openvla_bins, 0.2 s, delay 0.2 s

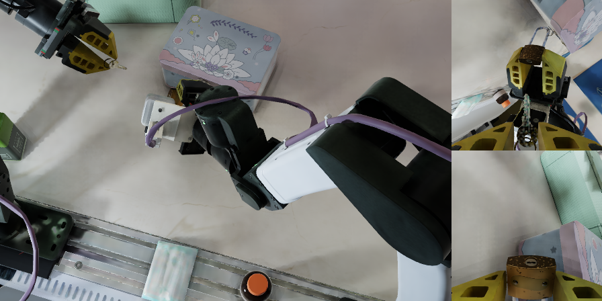R -74 -83 746, -54 -50 68, 29 -86 -42, 29. L -177 -138 693, 78 53 34, 62 -72 -30, 14. Camera 701, 0 -42 -91

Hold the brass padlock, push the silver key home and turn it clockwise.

129 128 128 131 119 136 0 134 136 126 126 134 126 31
